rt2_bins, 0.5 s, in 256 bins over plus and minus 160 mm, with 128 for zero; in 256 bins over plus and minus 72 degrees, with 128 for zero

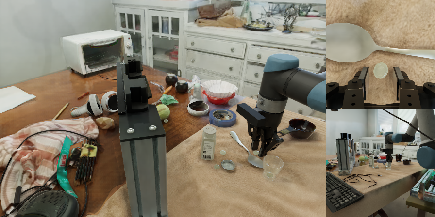R 506 -4 20, 0 0 -100, 91 -42 0, 28. Camera 316 595 498, 63 -59 -51, -69 -72 -2

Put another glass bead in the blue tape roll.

0 128 128 128 128 128 128 255
